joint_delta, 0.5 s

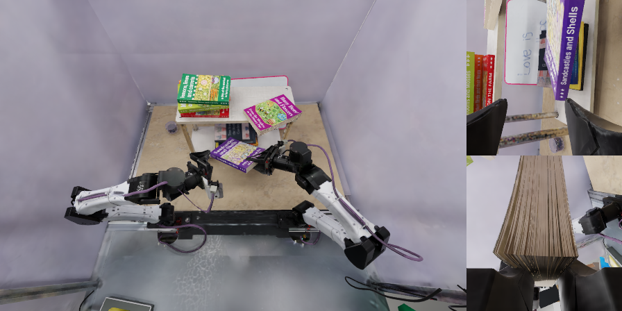R joints 31 44 40 -15 -33 98, 170 -64 293, 41 87 -29, -41 -11 -91, 20. L joints -83 43 56 -32 -33 57, 148 86 337, 64 -72 -29, -47 -6 -88, 64. Camera -176 -3 952, 49 1 -87, 0 -100 -1

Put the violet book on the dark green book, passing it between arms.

R500488512537515518480 L437546468591388545501
